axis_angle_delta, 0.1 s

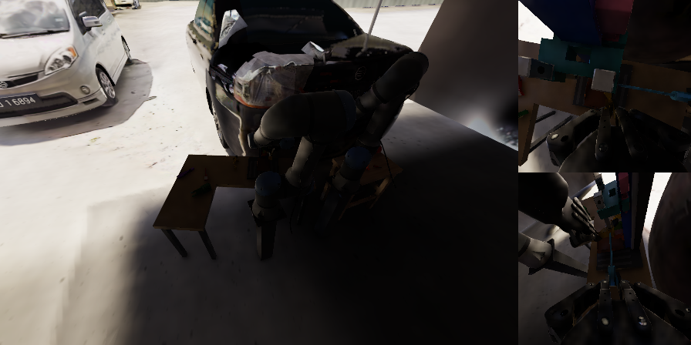R 326 -51 695, 0 63 -78, 89 -36 -29, 16. L 331 88 677, 25 4 -97, -18 -98 -8, 9. Camera -509 482 1448, 66 -24 -71, -35 -94 0

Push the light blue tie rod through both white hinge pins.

right position: 0.0 0.0 0.0; gripper: 0.0
left position: 0.0 0.0 0.3; rotation: -0.55 -0.83 0.05 0.2; gripper: 0.0
